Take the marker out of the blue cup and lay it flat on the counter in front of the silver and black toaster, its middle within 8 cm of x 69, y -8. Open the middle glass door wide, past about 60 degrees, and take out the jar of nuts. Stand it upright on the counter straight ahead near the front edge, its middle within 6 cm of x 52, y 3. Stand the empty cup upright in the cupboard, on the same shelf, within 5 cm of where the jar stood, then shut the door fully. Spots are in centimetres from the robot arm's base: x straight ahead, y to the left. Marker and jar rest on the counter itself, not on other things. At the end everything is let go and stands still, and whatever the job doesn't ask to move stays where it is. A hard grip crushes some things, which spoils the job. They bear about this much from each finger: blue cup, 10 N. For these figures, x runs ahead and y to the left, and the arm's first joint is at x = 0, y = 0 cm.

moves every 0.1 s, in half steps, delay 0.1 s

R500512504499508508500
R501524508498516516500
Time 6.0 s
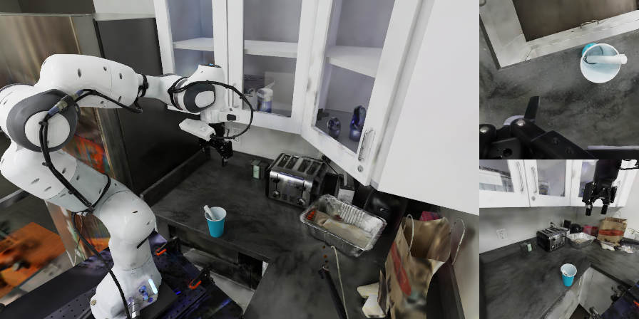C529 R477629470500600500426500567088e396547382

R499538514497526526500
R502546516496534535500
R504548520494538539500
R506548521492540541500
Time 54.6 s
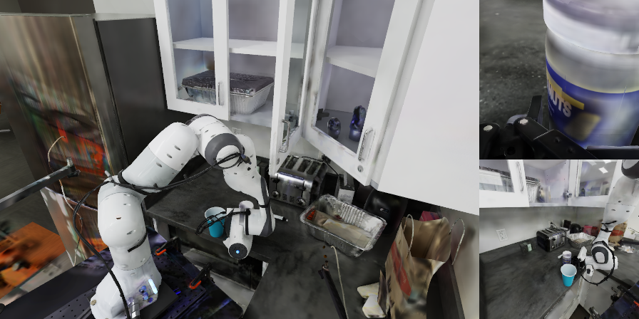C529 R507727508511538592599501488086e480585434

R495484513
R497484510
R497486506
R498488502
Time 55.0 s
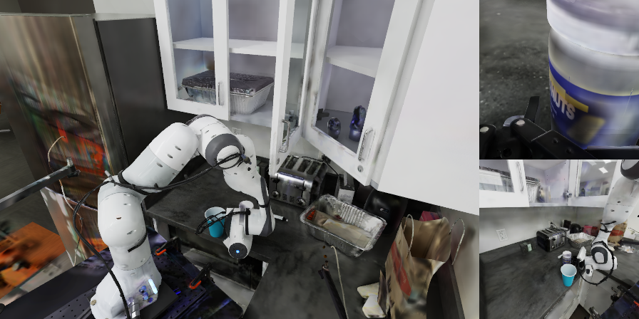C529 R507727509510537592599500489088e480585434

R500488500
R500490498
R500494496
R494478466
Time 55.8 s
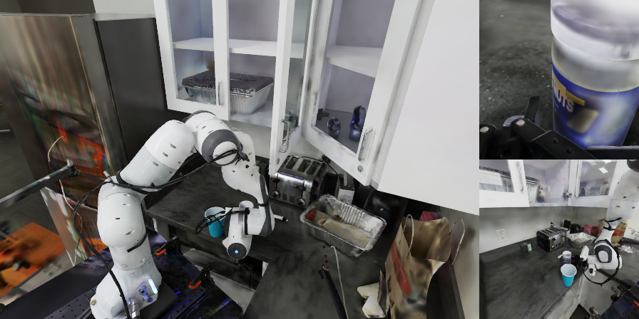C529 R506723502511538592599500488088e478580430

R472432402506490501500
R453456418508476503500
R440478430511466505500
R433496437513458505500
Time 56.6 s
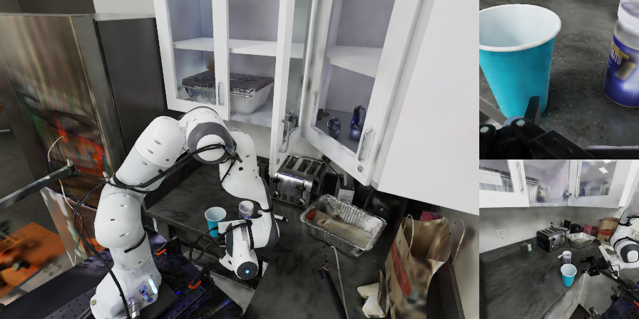C529 R491715477482536592598500519088e477573419

R461528476510470503500
R461532488510472503500
R459534494510472503500
R472528497510478503500
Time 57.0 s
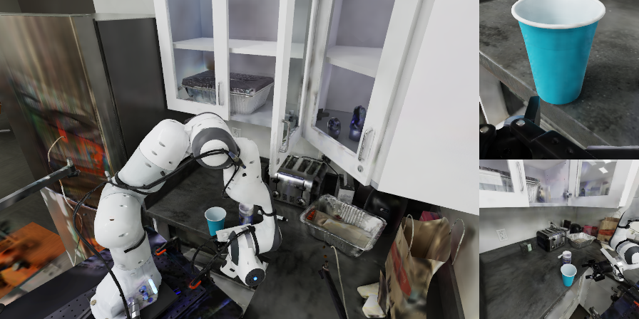C529 R484718473469534589594501533088e480577419

R479526506508484503500
R485524514508488501500
R486522518508490501500
R488520517508490501500
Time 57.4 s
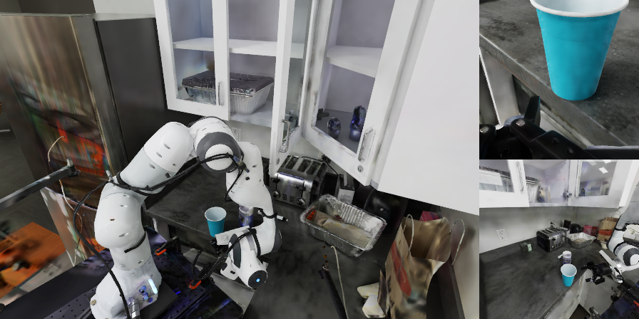C529 R481720473463533587592501539088e482580420

R488520517506492501500
R490520515506492501500
R490522515506494501500
R493520513506494501500
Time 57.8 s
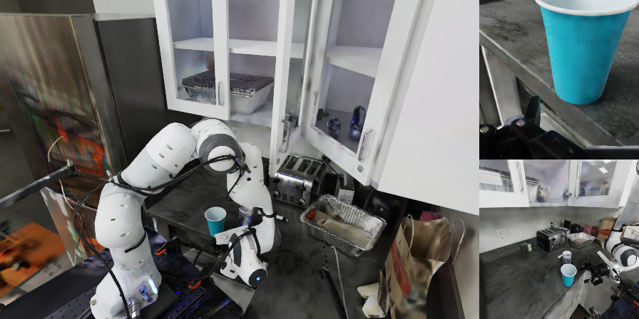C529 R479722475461532586591501541088e482582421

R497518508506496501500
R499516506
R500512504
R500512504
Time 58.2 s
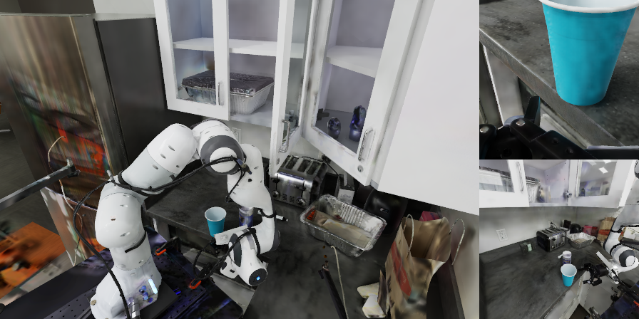C529 R479723476460531586591501542088e483583422

R500510504
R500508504
R498506502
R498504500
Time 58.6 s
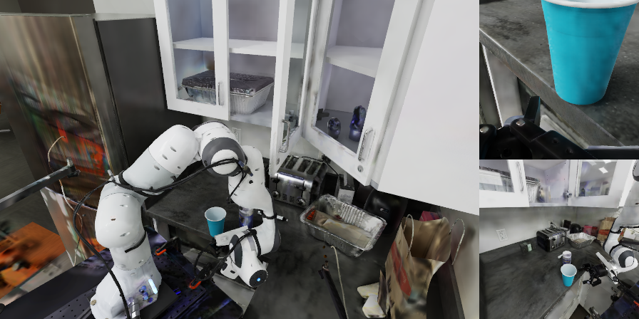C529 R479724477459530586590500543088e484585422

hold
R500498496
R502496496
R500496496
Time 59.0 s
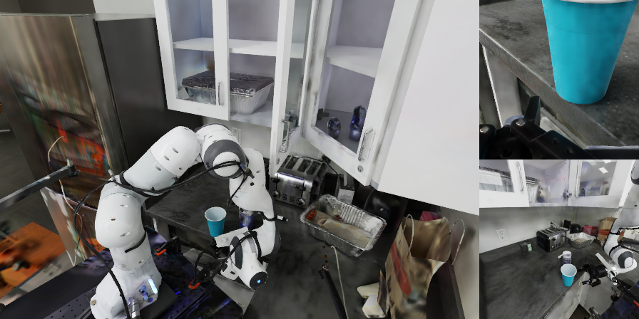C529 R479725477459529587590500543088e484586423

R500496496
R500496498
R500496498
R500496500
R500496500
R488496521
R478496542
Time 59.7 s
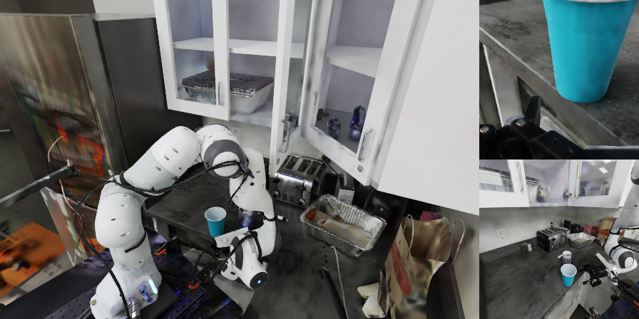C529 R479725477459529586590500543088e484586423

R470496561
R465496574
R465500574
R467504568494504499500
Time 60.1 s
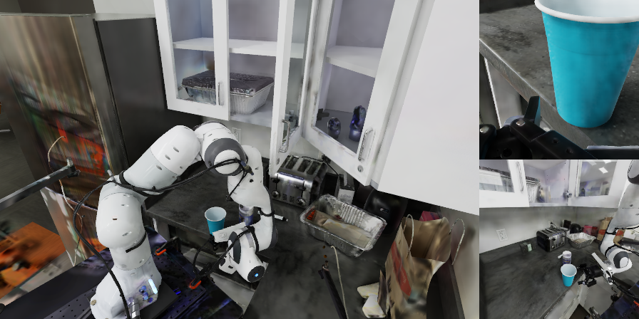C529 R475723485457527586589500545088e483586426

R470506561492504497500
R474506557492504497500
R484506536494506497494
R492506519494506497494
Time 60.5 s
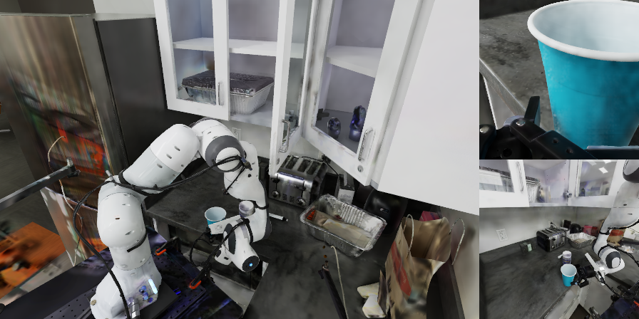C529 R470723495456527586589500546087e482586431

R498506504494506499495
R504506498494506499500
R504506498494506497500
R504506498494506497500
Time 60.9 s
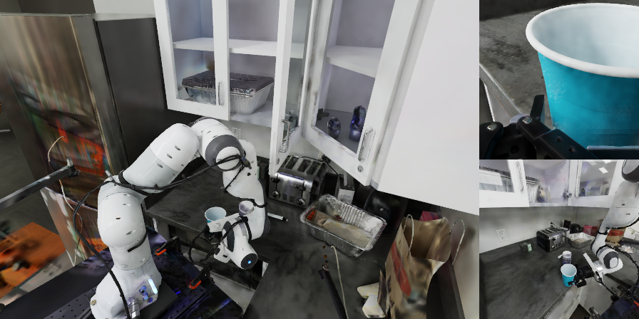C529 R469723496456527586589500546081e481586432

R502502500496506498500
hold
hold
hold
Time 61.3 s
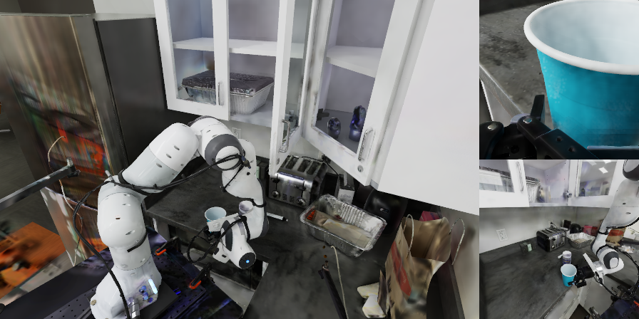C529 R469724496458529586590501543081e481585431

R502484500
R502468498
R502452498
R502438496
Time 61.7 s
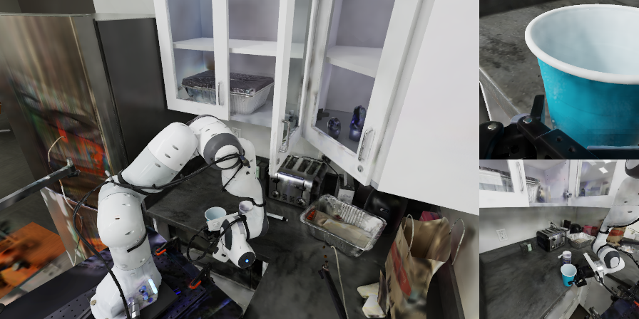C529 R469722496459529586590500543081e480583430

R500414498
R498394500
R497378510498506504500
R496368519498512504500
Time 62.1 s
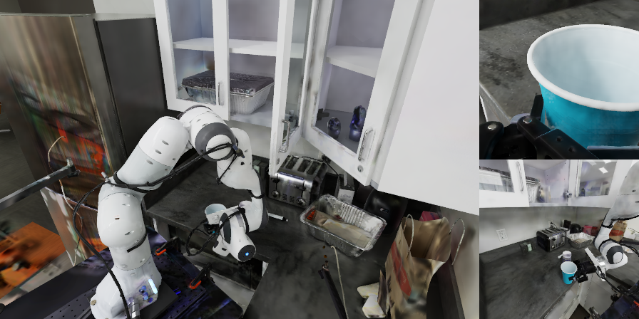C529 R470712496460530587591498542081e474574428

R494382521498516504500
R494398521498516504500
R493434513496510504500
R495462507496506504500
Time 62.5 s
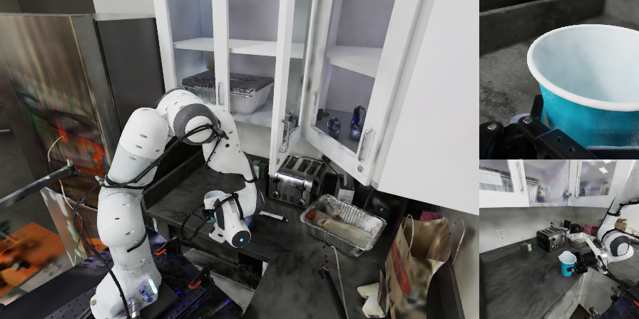C529 R470696499467529590594498535081e463562424

R496482504496502504500
R499494506
R499498510
R501498510
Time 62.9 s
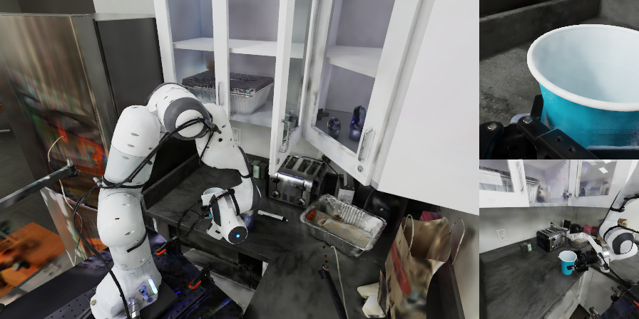C529 R470693498469530590594498534081e459558422

R501498510
R503498510
R507498507
R508498503
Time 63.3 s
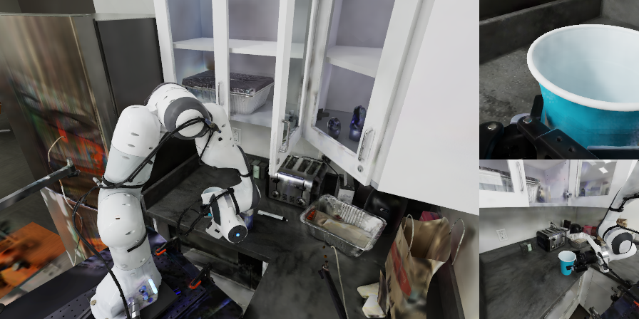C529 R469693500468530590594500534081e458558423

R506500499
R504500498
hold
hold
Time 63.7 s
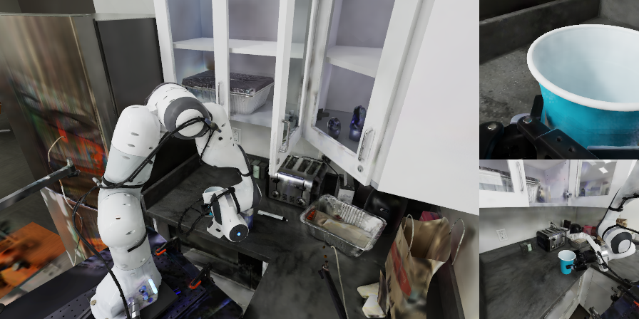C529 R470693500468530590594500533081e458558423

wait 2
R513468507502506500500
R530438513502510500500
R548396521502518500500
R559366524500522500500
R561350524500526500500
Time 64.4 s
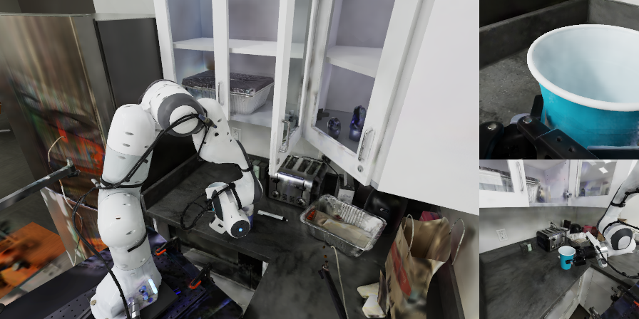C529 R476685502472529592596501529081e453554421

R556346520498526498500
R552348519498526498500
R550352517498526498500
R552358517498528500500
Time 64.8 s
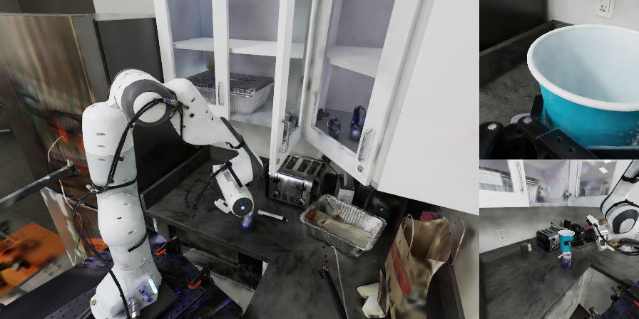C529 R487663508484528595599500517081e436546414

R554362515496528500500
R556364516496528500500
R558362520498528500500
R563362524498528500500
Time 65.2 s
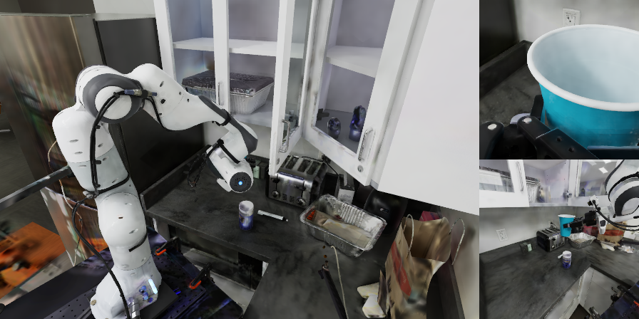C529 R496641511497529596600500503081e420543407

R565364525498526500500
R569366527498526500500
R571368529498526500500
R571372529498526500500
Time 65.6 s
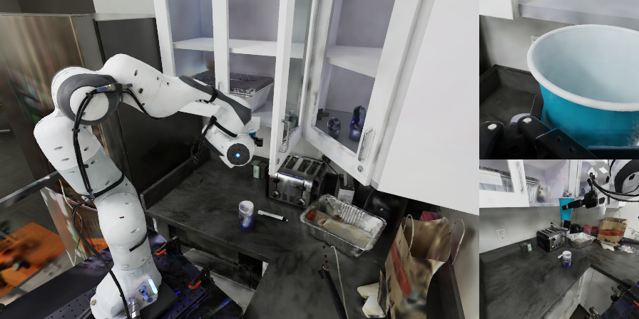C529 R506619514510528595599500490081e410542403

R572376531496526500500
R573388543496524500500
R574398555496520500500
R570430569496516500500
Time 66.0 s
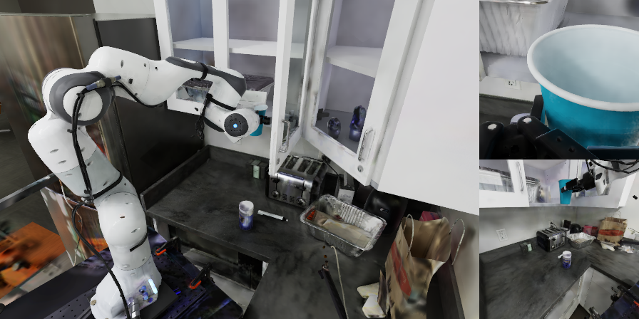C529 R516598519523528593597501476081e407543402

R569460581496512500500
R566494594494508503500
R565514602494504503500
R563528606494502503500
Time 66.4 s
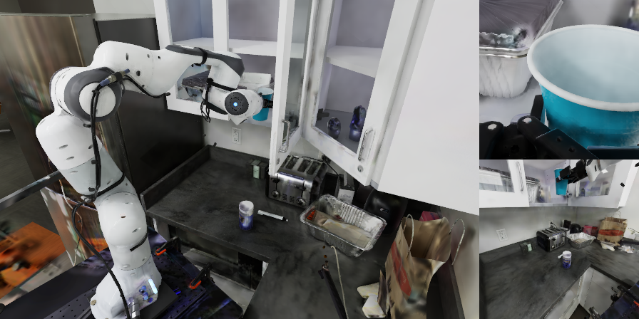C529 R521587528528527592596500470081e412542406

R563532606
R562534608
R560534608
R558532609
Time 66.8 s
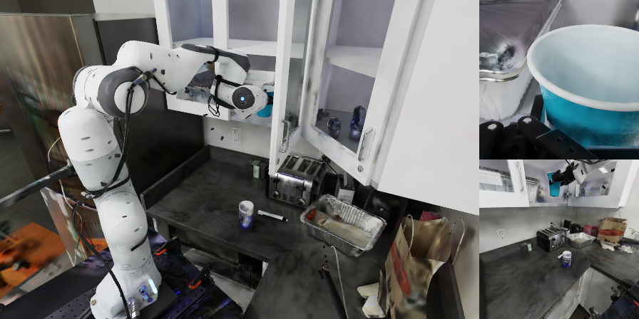C529 R527589542528529592595501470081e423543414

R557532607
R550528579
R547536569
R542542558
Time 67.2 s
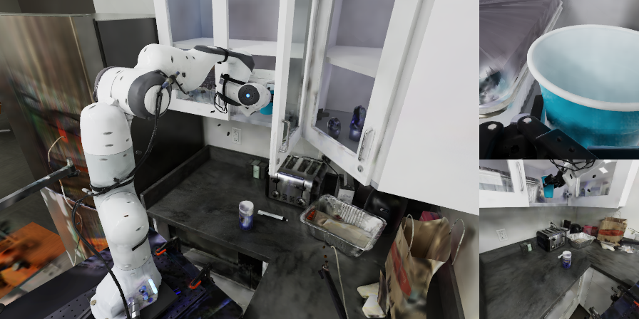C529 R531591555528529592596501470081e432546422

R538544552
R533540543
R529542531
R526544519
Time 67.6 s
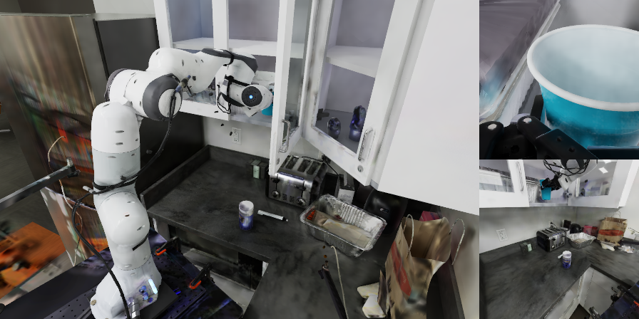C529 R533594561528529591595503470081e437549426

R521544512
R519542510
R519540508
R517540508
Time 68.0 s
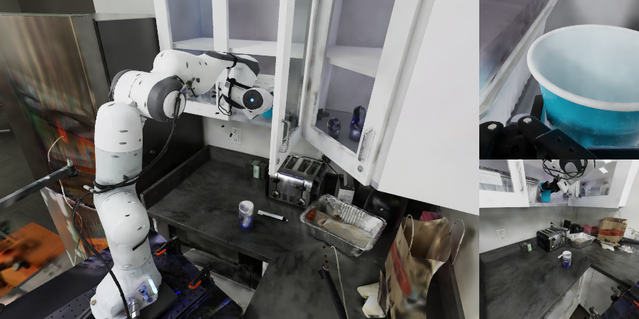C529 R534598562528530591595502470081e439550428

R517540508
R517536506
R517532506
R515526507
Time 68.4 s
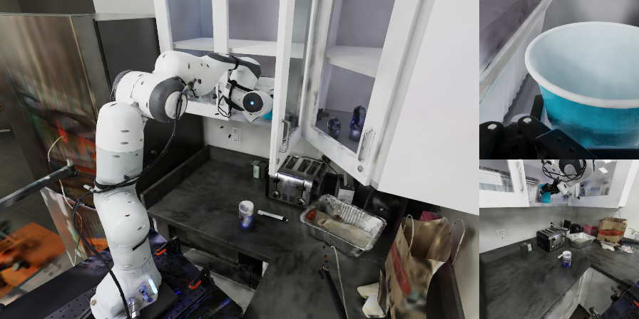C529 R534600562528530591595502470081e440550428

R515524507
R515522507
R515522507
R515520505
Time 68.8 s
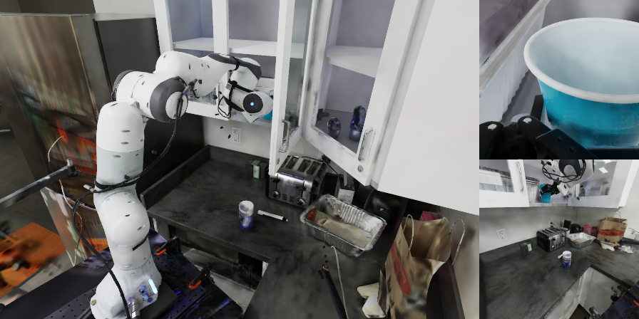C529 R534601562528530591595502470081e441551429

R513514505
R510506501
R506498499
R500494498
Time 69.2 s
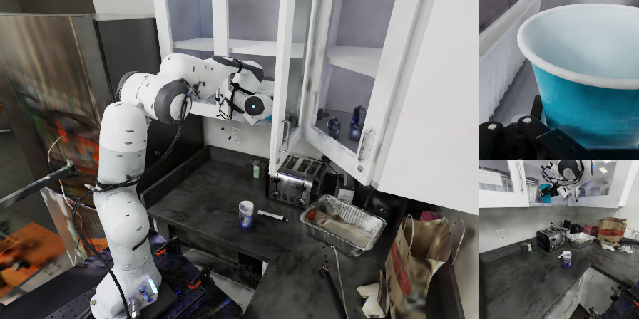C529 R536604563529530591595501470081e442552430

R498496498
R496498498
R496500498
R498500496
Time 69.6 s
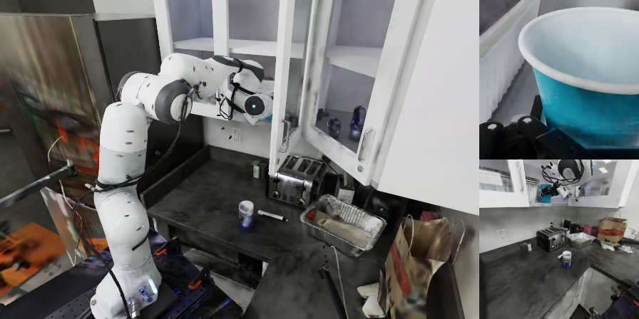C529 R537603563529530591595501470081e443552430

R498500496
R498500496
R498500496
R498500496
R498500496500500500507
R498500496500500500507
R498500496500500500505
R498500496
R498500496
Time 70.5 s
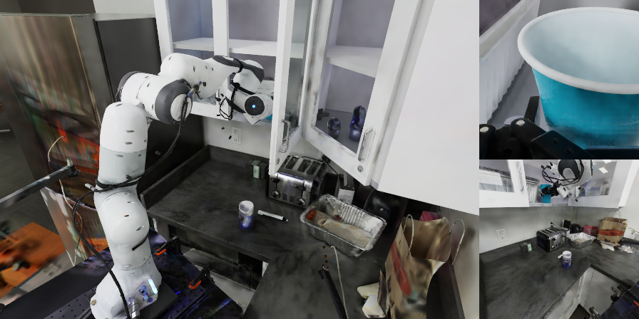C529 R537603563529529591595501470088e443552430

R498500496
R498500496
R498500498
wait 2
R489500471
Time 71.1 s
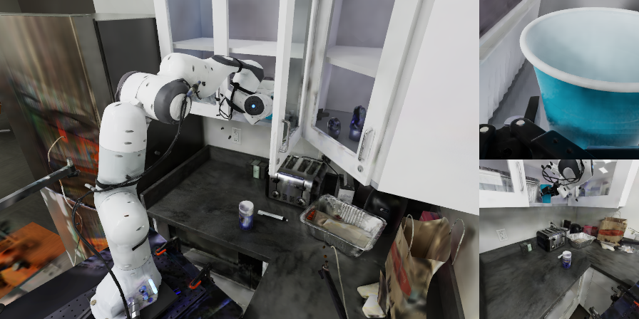C529 R536603563529530591595501470088e442552429

R480500444
R474498424
R465490411
R460482406
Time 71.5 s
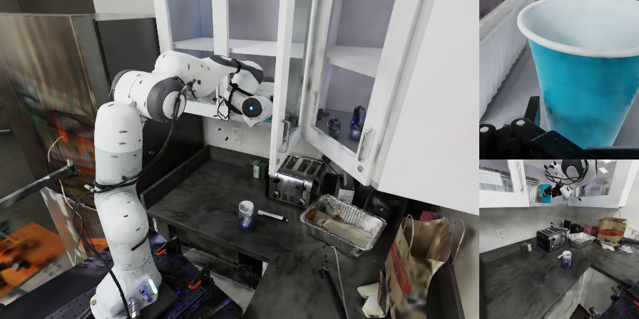C529 R535604556531530590595500468088e438549426

R456480406
R450476407
R444476409502494502500
R443474413502494502500
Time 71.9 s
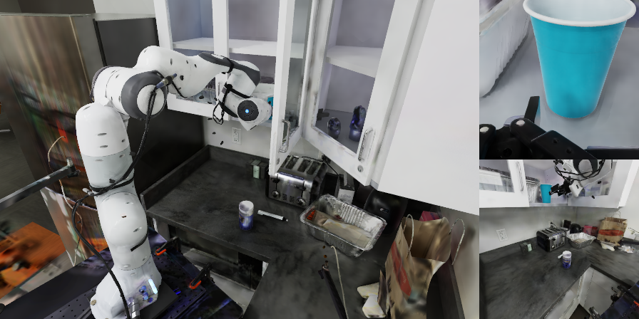C529 R532601542531530590595499468088e429545418

R435470418504490504500
R430466423504488504500
R426466427502488504500
R422466430502486504500
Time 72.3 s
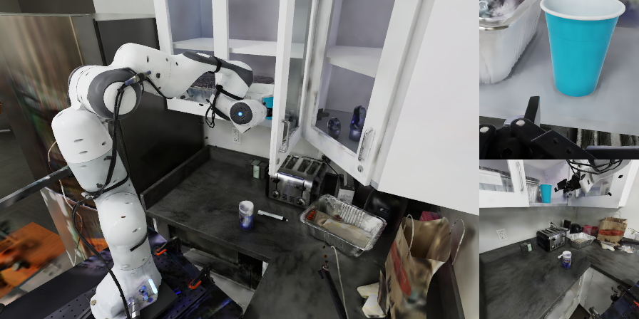C529 R525597530530529591595499469088e417543409

R419464432502486504500
R419464434502484504500
R421462434502484504500
R421462432502484504500
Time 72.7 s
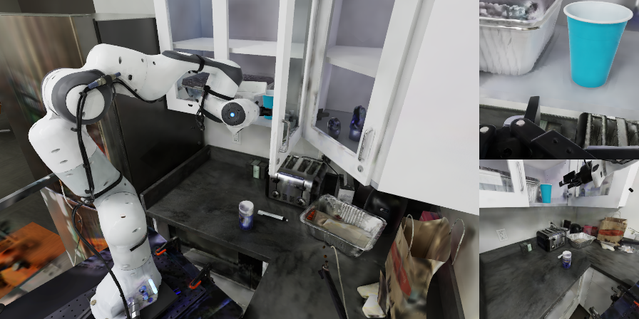C529 R516592520525527593597498474088e405543401

R424464431500486504500
R426464429500486504500
R430464425500486504500
R434464424501486506500
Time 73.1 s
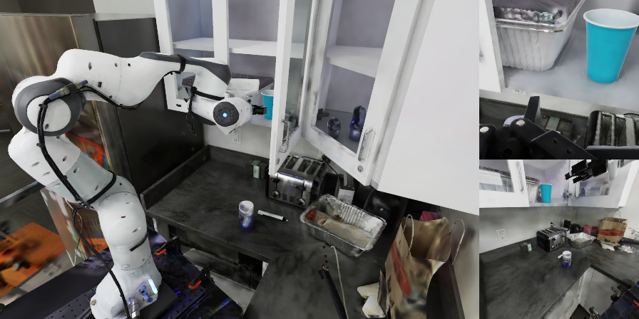C529 R507587510521526594598498479088e393546393

R441464420501484506500
R447466417500484504500
R453466416498486504500
R459468414498486504460
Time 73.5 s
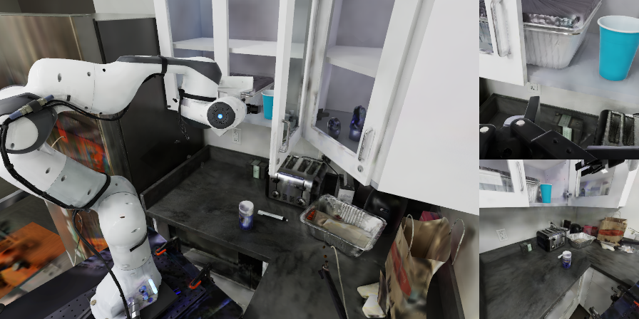C529 R500582498515524596599498485088e384550386

R465470411498486504460
R469472411496486504460
R476474408496486504460
R482474407497488506460
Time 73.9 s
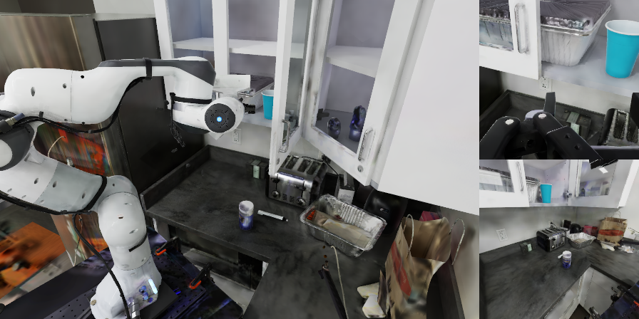C529 R495577484509523597600498491060e377555381

R488474409495488507460
R492474408495488507460
R498472408494488505465
R502470407492488505476
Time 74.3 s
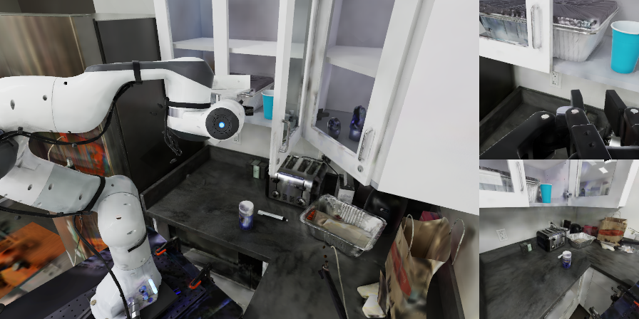C529 R493574471503522597600498497020e374558378

R504470407492488505485
R506470405492488505495
R510472404491488507500
R522476403491488507500
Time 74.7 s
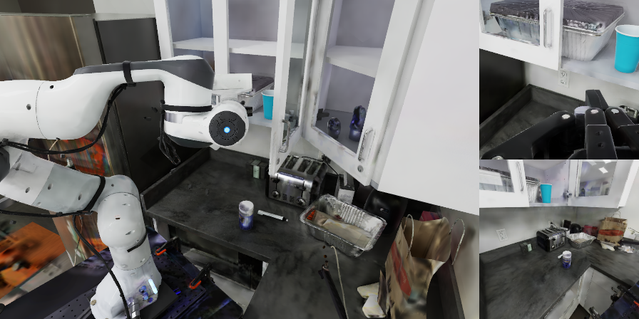C529 R491570457498521598600497503000e374558376

R536480404489488507500
R545484407489486507500
R562488417488484505500
R579492425488482503500
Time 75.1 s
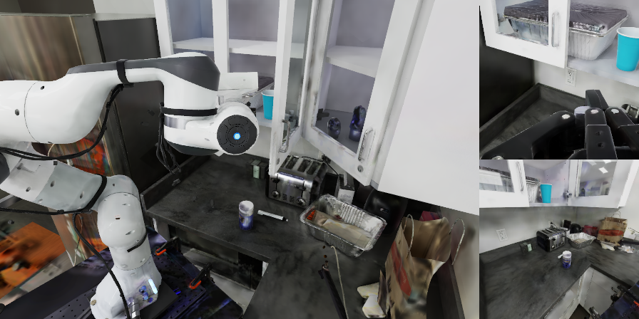C529 R493566443493520598600498507000e378556375

R588498435486482503500
R601504445484482504500
R610508452484482504500
R612510458484482502500
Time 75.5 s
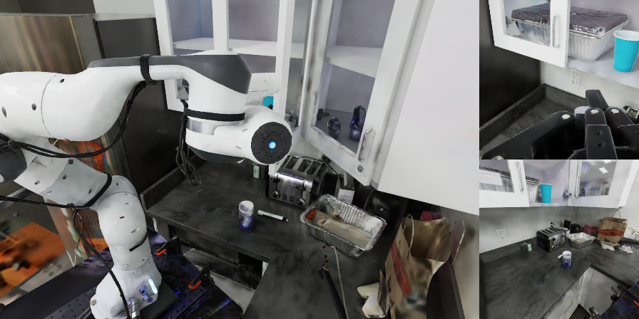C529 R502563433487519597599498514000e392551374

R615512464484484502500
R617508468484484502500
R616508472484484502500
R616510498482484502500
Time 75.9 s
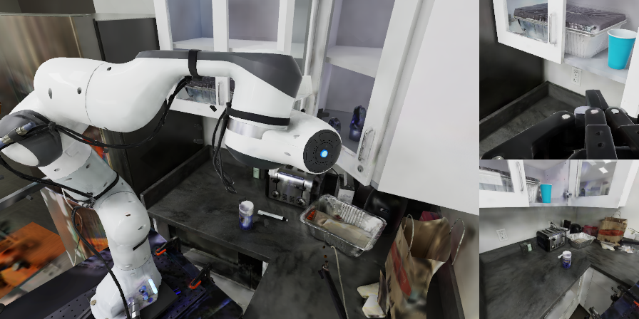C529 R515563427480518596598498520000e412546380

R617516524480486500500
R607522543478486500500
R588526569476488500500
R569528583476490502500
